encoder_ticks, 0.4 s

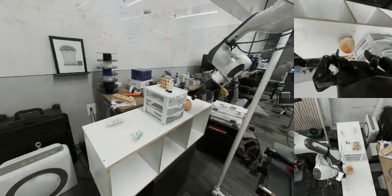R joints -33 31 13 -116 71 159 -97, 628 -206 396, 54 25 -80, -19 97 18, 88. Camera 267 523 687, 70 -60 -38, -63 -77 6
1669,2400,2193,725,2854,3861,946,88

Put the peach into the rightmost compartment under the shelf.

1666,2435,2197,756,2862,3859,933,88
